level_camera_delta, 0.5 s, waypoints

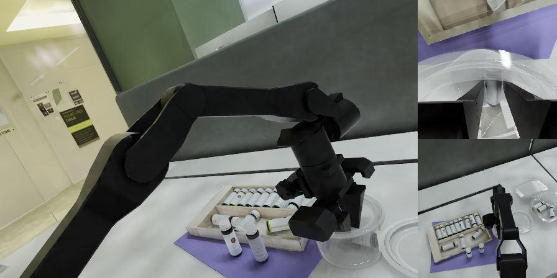R 126 335 387, 12 99 -5, 77 -6 63, 27. Camera 359, -10 25 96, 93 37 0

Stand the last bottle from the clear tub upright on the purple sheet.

R500502500500500500490
